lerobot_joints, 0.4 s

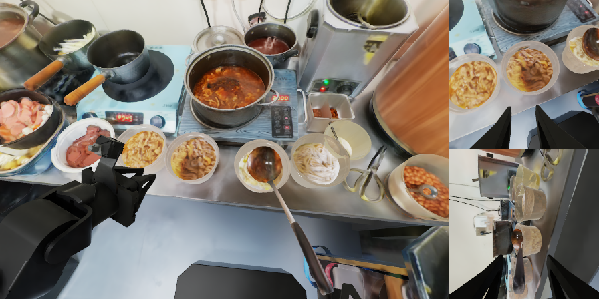R joints 26 25 38 -134 -100 -26 -50, 239 -143 149, 95 -7 -29, -29 -12 -95, 49. L joints 17 -51 -35 123 47 26 -57, 406 231 188, 66 -25 -71, -35 -94 0, 27. Camera 303 49 552, 43 7 -90, 9 -100 -4
{"right_j1.pos": 25.8, "right_j2.pos": 24.7, "right_j3.pos": 37.9, "right_j4.pos": -134.1, "right_j5.pos": -99.7, "right_j6.pos": -25.9, "right_j7.pos": -50.1, "right_grip.pos": 49, "left_j1.pos": 17.3, "left_j2.pos": -50.7, "left_j3.pos": -34.7, "left_j4.pos": 122.6, "left_j5.pos": 47.1, "left_j6.pos": 25.8, "left_j7.pos": -56.7, "left_grip.pos": 27}

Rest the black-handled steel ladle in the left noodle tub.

{"right_j1.pos": 27.8, "right_j2.pos": 27.4, "right_j3.pos": 35.5, "right_j4.pos": -141.0, "right_j5.pos": -101.5, "right_j6.pos": -28.1, "right_j7.pos": -50.4, "right_grip.pos": 50, "left_j1.pos": 17.3, "left_j2.pos": -50.7, "left_j3.pos": -34.7, "left_j4.pos": 122.6, "left_j5.pos": 47.1, "left_j6.pos": 25.8, "left_j7.pos": -56.7, "left_grip.pos": 28}
